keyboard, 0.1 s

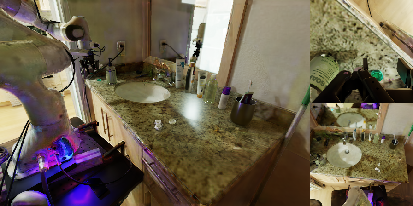R -436 304 1059, 3 100 7, -96 1 27, 50. Camera 384, 1 45 89, 100 -2 0

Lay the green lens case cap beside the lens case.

> d8 f6 w16 x1
